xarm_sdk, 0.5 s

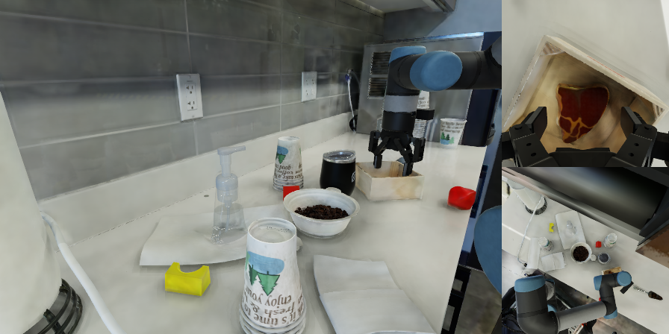R 433 -202 64, 0 1 -100, -99 11 0, 74. Camera 96 532 317, 76 -57 -32, -61 -79 -3
arm.set_servo_cartesian([432.7, -201.7, 64.1, 179.8, 0.4, -96.4])
arm.set_gripper_position(739)

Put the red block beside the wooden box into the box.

arm.set_servo_cartesian([417.9, -206.7, 108.6, 180.1, 0.2, -96.4])
